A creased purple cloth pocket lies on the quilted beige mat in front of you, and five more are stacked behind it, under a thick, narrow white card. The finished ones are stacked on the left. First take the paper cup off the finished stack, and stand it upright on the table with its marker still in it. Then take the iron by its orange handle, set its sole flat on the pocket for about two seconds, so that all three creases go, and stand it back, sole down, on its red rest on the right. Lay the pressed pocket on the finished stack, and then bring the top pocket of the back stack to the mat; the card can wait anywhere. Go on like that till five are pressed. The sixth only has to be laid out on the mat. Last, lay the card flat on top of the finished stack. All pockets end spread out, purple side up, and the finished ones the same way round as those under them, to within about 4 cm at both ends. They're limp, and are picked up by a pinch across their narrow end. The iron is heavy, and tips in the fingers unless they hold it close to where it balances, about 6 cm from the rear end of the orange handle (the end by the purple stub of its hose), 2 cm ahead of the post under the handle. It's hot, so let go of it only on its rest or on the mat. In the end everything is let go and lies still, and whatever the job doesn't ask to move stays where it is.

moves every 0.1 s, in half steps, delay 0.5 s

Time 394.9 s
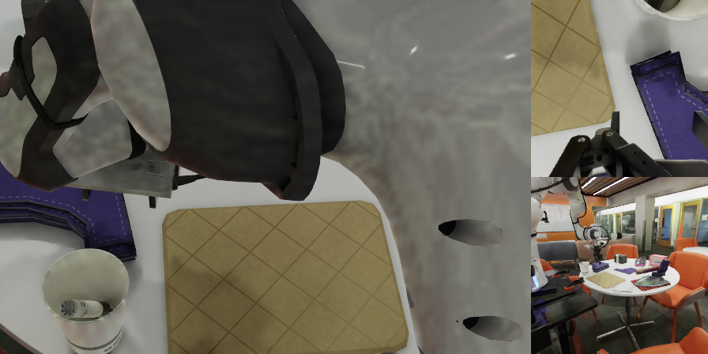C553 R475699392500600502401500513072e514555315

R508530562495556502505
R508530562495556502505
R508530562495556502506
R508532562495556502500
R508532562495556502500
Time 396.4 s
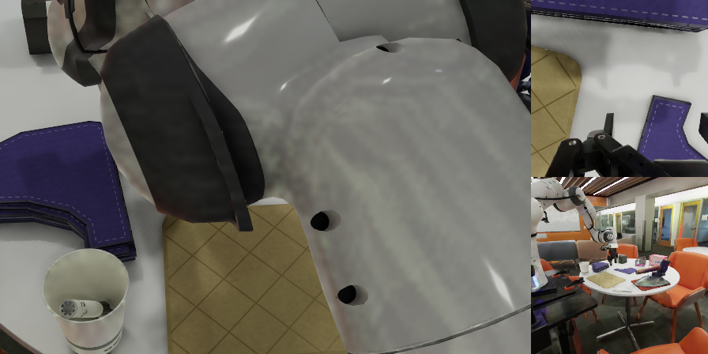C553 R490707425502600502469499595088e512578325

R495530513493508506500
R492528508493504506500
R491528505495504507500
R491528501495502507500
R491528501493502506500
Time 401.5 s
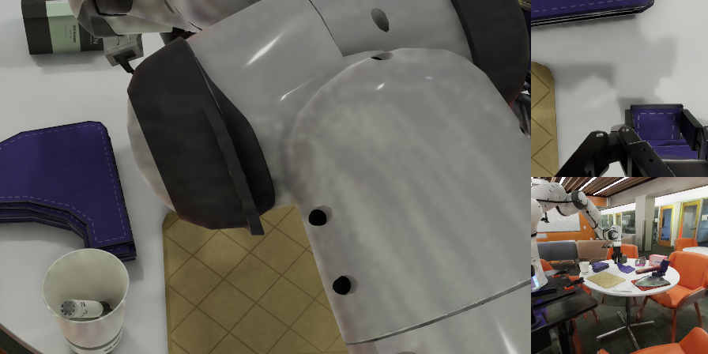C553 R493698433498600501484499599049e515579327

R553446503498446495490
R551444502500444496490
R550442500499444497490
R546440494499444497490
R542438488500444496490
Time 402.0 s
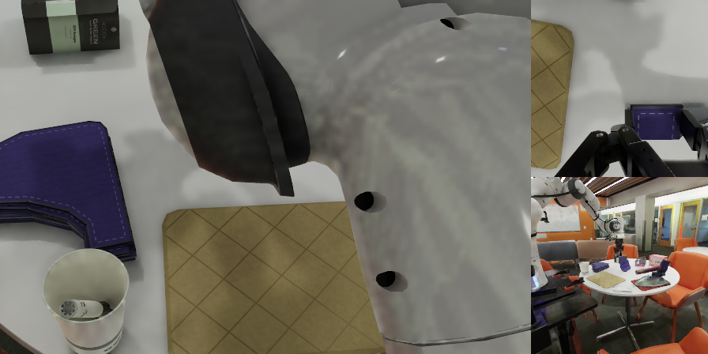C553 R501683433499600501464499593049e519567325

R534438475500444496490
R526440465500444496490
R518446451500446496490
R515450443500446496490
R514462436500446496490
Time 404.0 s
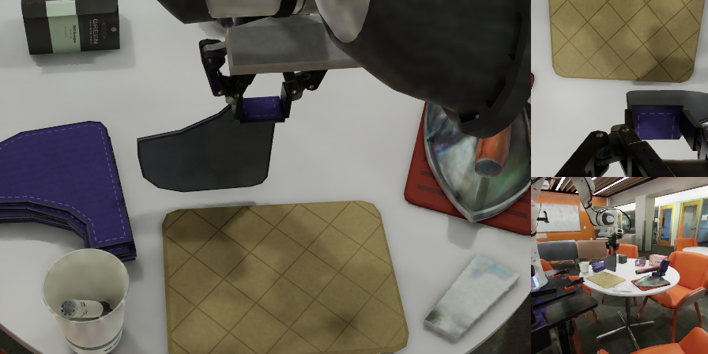C553 R514675401499600497403498477049e534539309

R547540466507474499490
R549544460507486499490
R544536469505494498490
R545538467505498498490
R546540468507498499490
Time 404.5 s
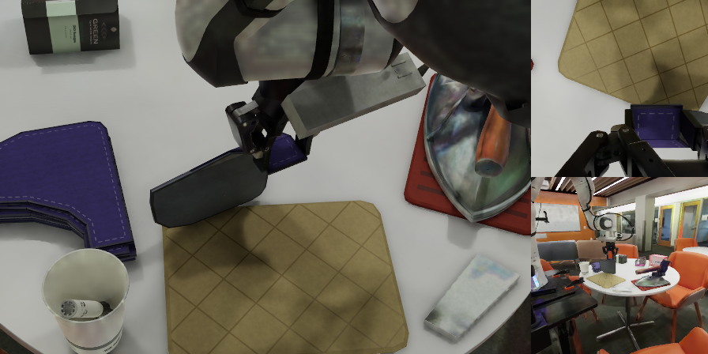C553 R520682392499600497416498447049e538538308

R545540471508500497490
R548546468507500499490
R550552469505500498490
R543546481505500498490
R544556484505500498490
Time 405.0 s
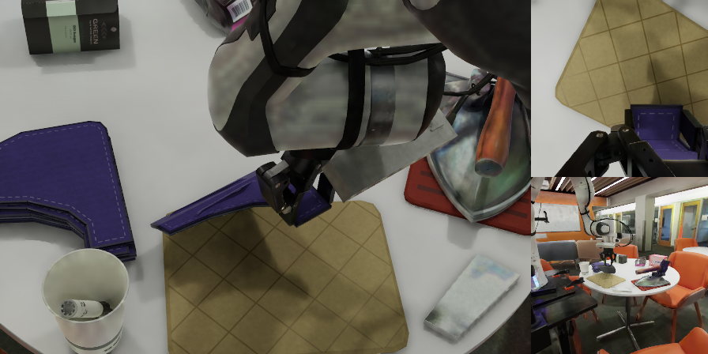C553 R527690382499600497419497442049e540538309

R543562486507500499490
R536552496507500499490
R536554498505500498490
R534550501505500498490
R533548505505500498490
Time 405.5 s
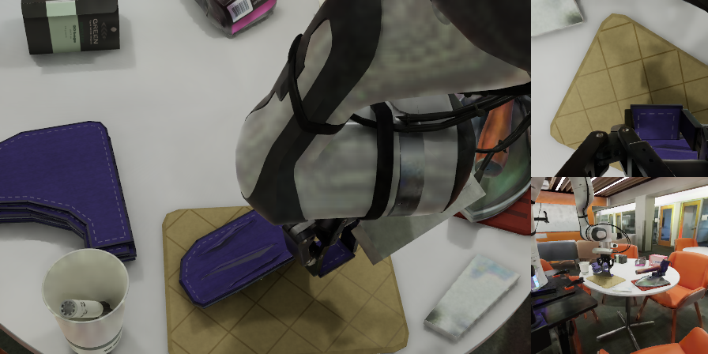C553 R534698371499600497419498441049e542539310

R529540508507500499490
R528538512507500499490
R526534515505500498490
R523532518505500498490
R522532520505500498490
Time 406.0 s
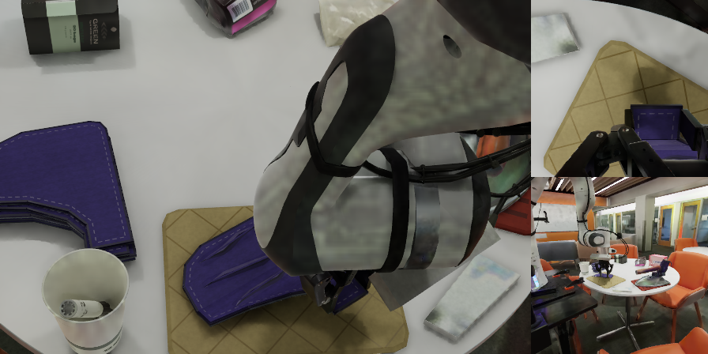C553 R539706364499600497419497441049e544542313

R520528524506500496490
R520528524506500496490
R520530524506500496490
R518530525505500498490
R517526527505500498490
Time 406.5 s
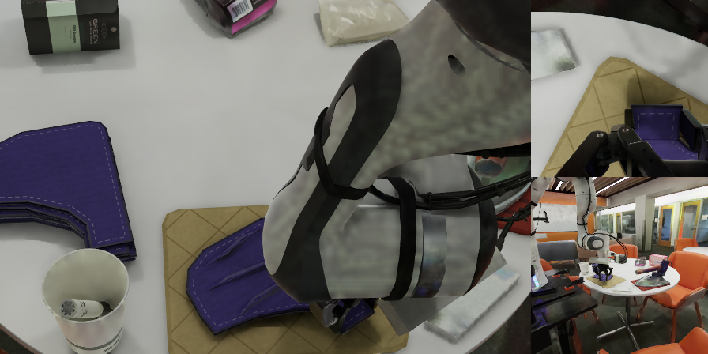C553 R541711361499600497419497441049e546545316

R516520529505500498490
R515516530507500499490
R515514532507500499490
R515514532507500499490
R514514528
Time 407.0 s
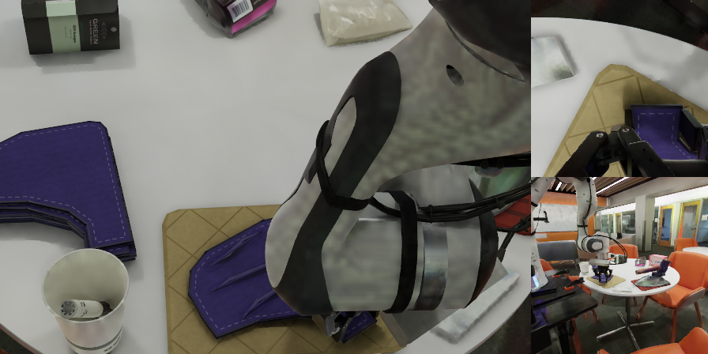C553 R541713360499600497419498441049e546547318

R510514522
R505510513
R499504506
R497500503
R496496498
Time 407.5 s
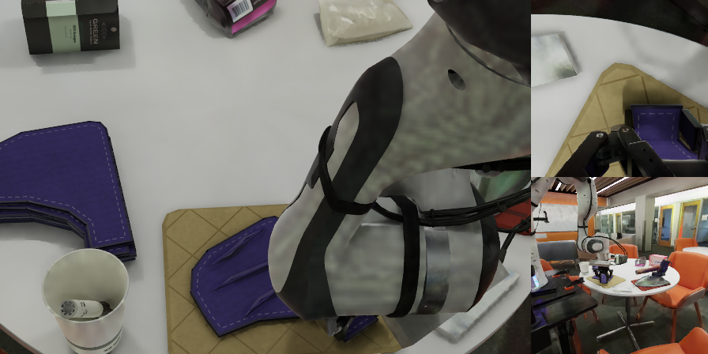C553 R543714362499600499419499441049e546548319

R496494498
R497496497
R497496497
R497496497
R497496497
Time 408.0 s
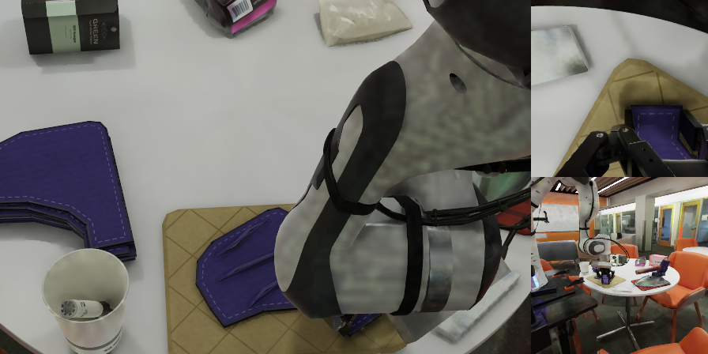C553 R544716364500600500419500441049e547550320

R497496497
R497496497
R497494497498500499517
R497494497498500499517
R497494497498500499517
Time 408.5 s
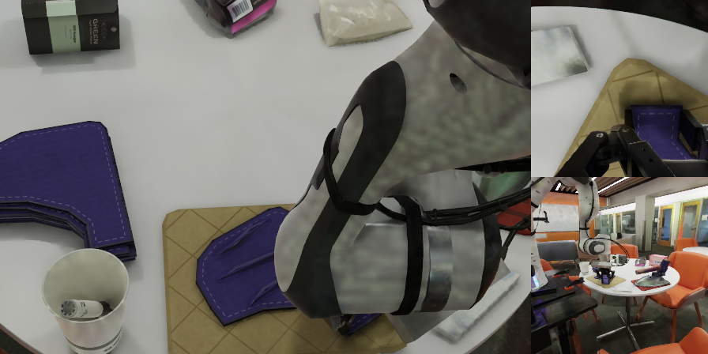C553 R544716364500600500419500441049e547550320

R499492497498500499511
R502486496498508499500
R504478495498514499500
R505462493498530499500
R507450494498542499500
R517446496498550499505
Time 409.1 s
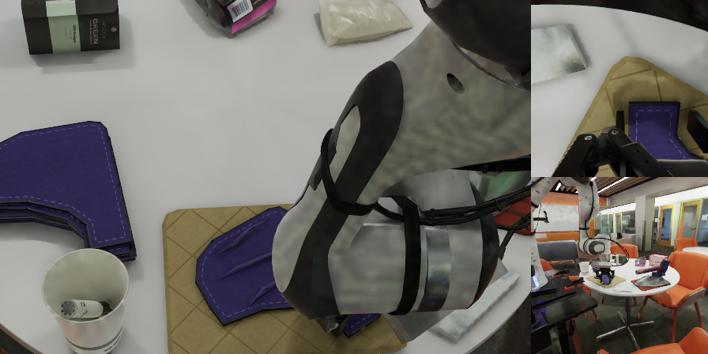C553 R543716364500600500419500441066e546550320

R529446499498554499505
R544462499498556499506
R554476501496556500500
R560492502496556500500
R561502504497556501500
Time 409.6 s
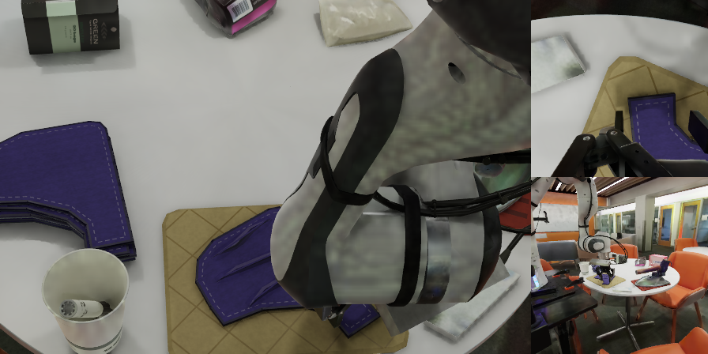C553 R543710365500600501410500457067e546546317

R561506509497556501505
R562508513497558503505
R562510518497558503506
R563514520498558504500
R563518520499556502500
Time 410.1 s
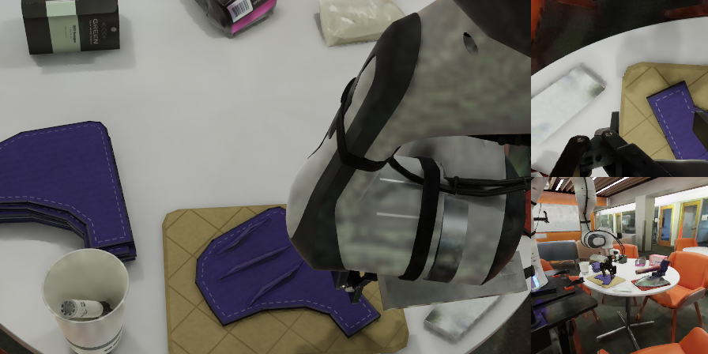C553 R552705366501600501400501490073e546542313

R563522520497556501500
R564526518497556503500
R563530520497558503500
R563538520497558503507
R559542519497556503507
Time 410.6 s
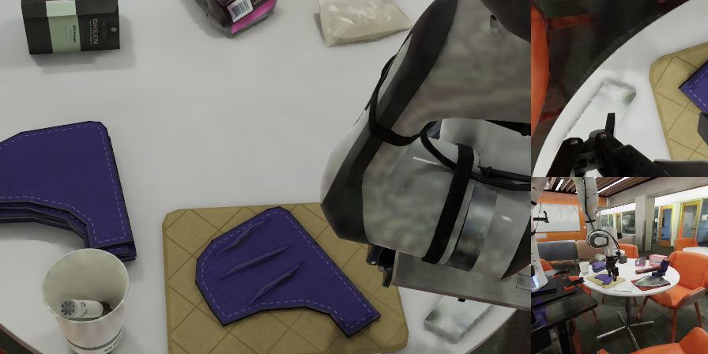C553 R563704367501600501403501526081e549542313

R545540517497540501505
R535546515499528502500
R528548512499518502500
R526548511498514504500
R523546512499512502500
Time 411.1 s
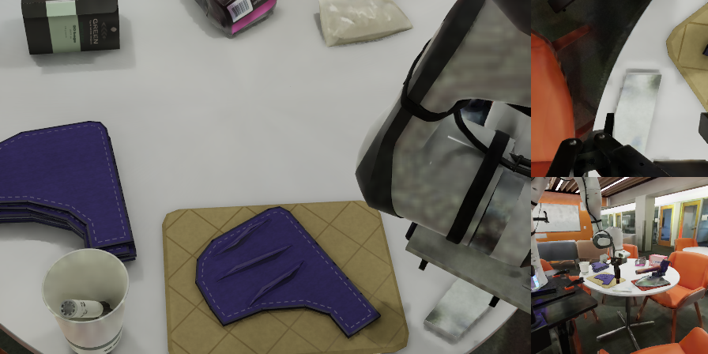C553 R573705369501600501418500558088e551544315

R517546511499508502500
R511546511499506502500
R507542509
R507542509
R507540509
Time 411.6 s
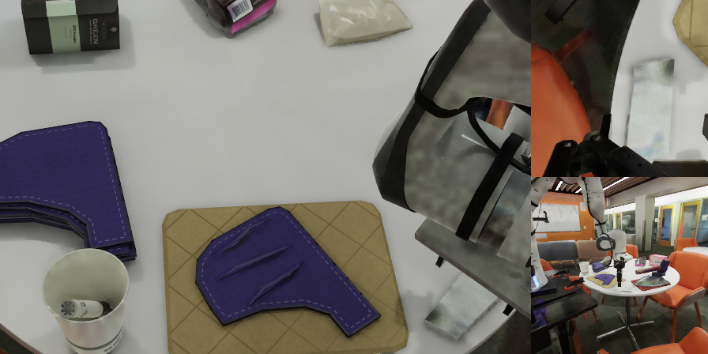C553 R578709370501600500426501567088e552548318

R507536509
R507530509
R509526510
R509524510
R507524509
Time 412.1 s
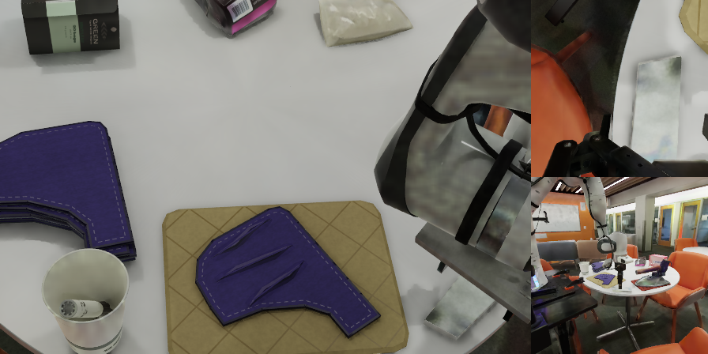C553 R578713370501600499427502568088e553551320

R507524509
R508522508
R507518505
R505510504
hold
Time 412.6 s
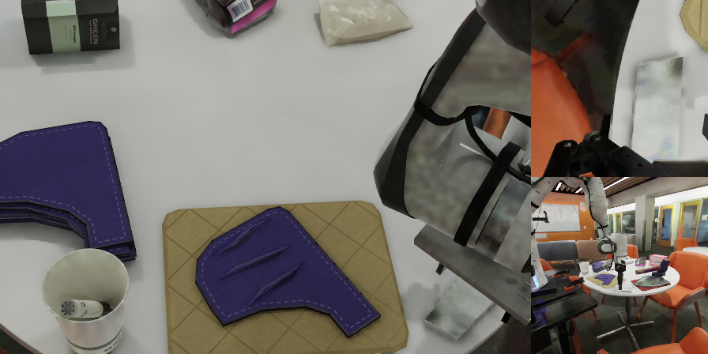C553 R578714371501600499427501569088e554552321

R499496502
R498494499
R499494497
R499494497
R499494497
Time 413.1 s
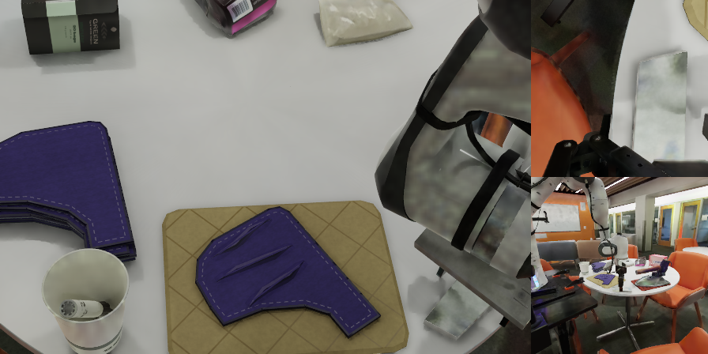C553 R579717371500600499428501570088e555555323

R499494497
R499494497
R499494497
R499494497
R499494497500500500460
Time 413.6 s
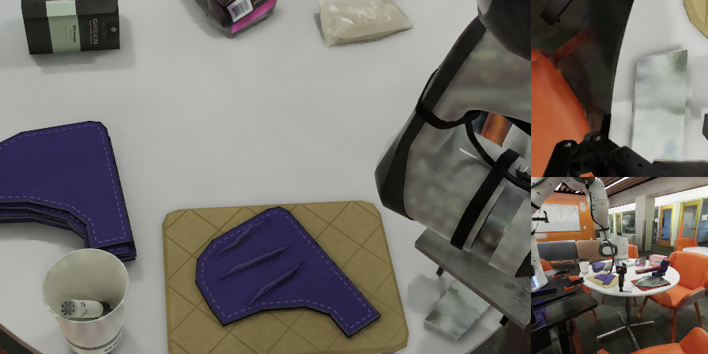C553 R579717372500600500428500569088e555555323

R499494497500500500460
R498496495500500500460
R498498495500500500460
R498498495500500500460
R499500497500500500460
R499500497500500500460
R500500500500500500460
R499500502500500500460
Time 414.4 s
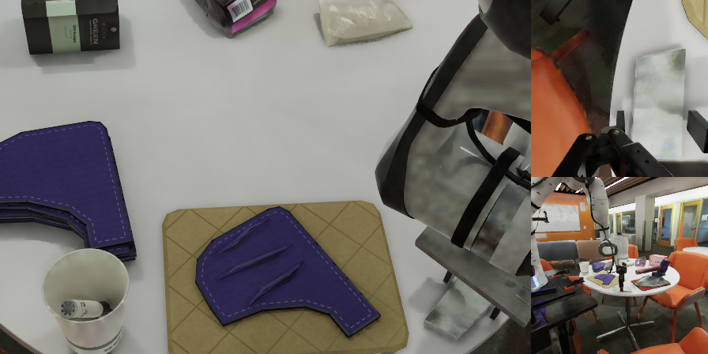C553 R579717372500600500428500569059e555554323

hold
hold
hold
hold
R499494502
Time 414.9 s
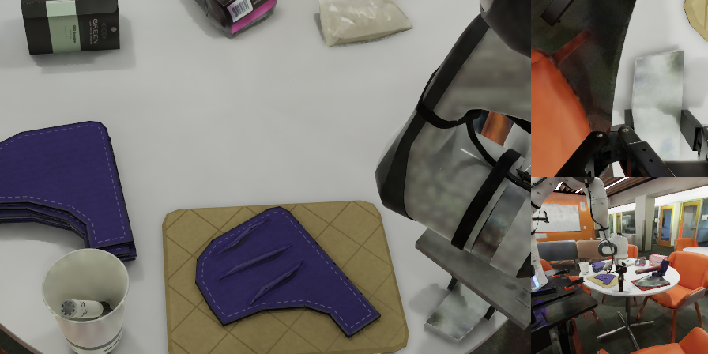C553 R579717371500600500428500569050e555553322

R500486500
R500462500
R501440498
R498416495
R495398491
R480404491495498502490
R466418492495496502490
R442448497496490500490
R425472503494484499490
R438490502494488498490
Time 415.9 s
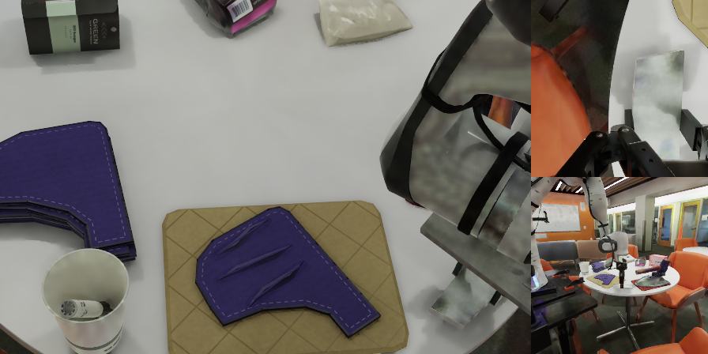C553 R580708374501600502427499569050e553548318

R434498507493486497490
R433502510494484498490
R429502513494484498490
R422500519494482498490
R416500525494482498490
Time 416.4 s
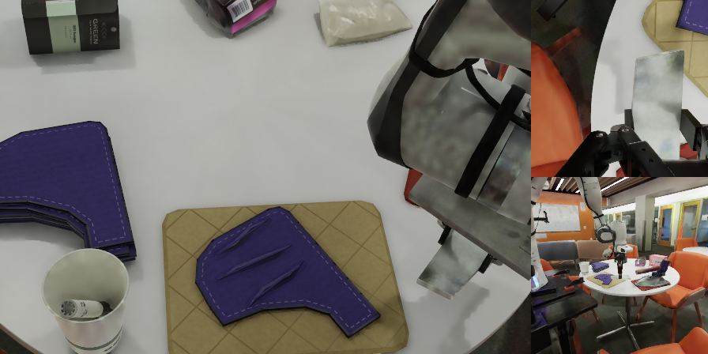C553 R569697376499600503422498563050e547540311

R417502528494482498490
R415504531494482498490
R415506531494480498490
R419508531494480498490
R419512533494480498490
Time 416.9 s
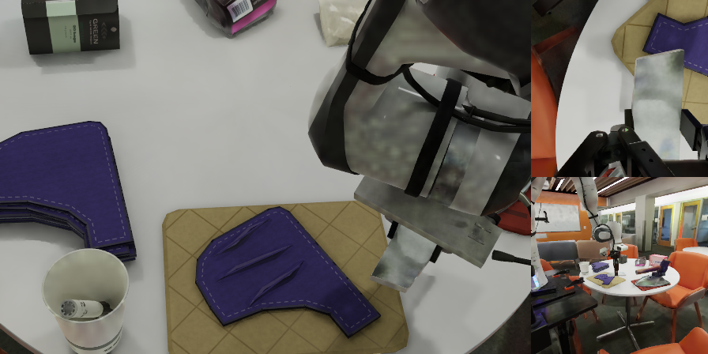C553 R556697378499600502415498553050e541540311

R418516535495480496490
R421520534495482496490
R418520535495482496490
R416522534495482496490
R420520535495482496490
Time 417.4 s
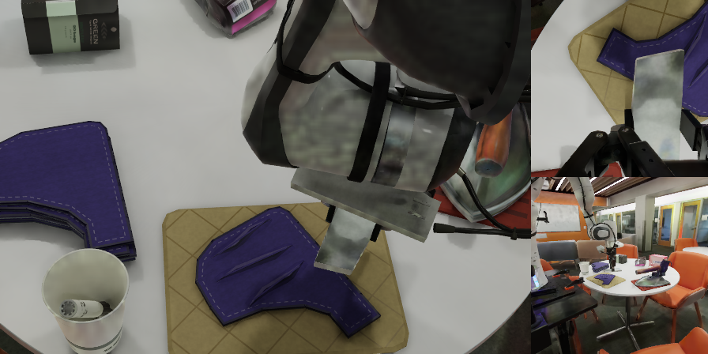C553 R537695383498600502408498539050e534540310

R419520537496482494490
R417522537494480493490
R420522535494480493490
R417522537496480494490
R418522539496480494490
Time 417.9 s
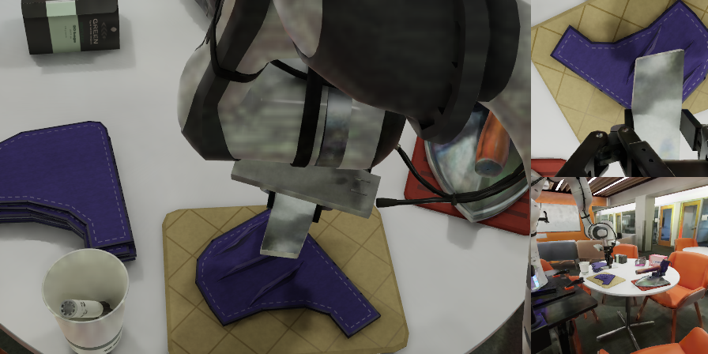C553 R520694387498600502403497525050e529542311

R421524538496482494490
R418524539496482494490
R418524539496480494490
R421524538497480492490
R418524539497480492490
